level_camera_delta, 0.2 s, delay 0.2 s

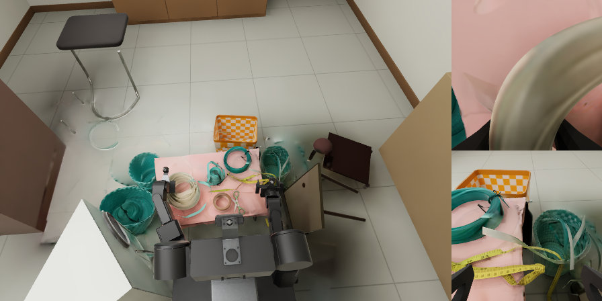R 198 1280 618, -5 37 93, 100 3 4, 99. L -351 1323 612, 5 90 43, 100 -4 -4, 45. Camera 1383, -2 84 54, 100 3 0

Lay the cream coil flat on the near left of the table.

L489498465502508505455
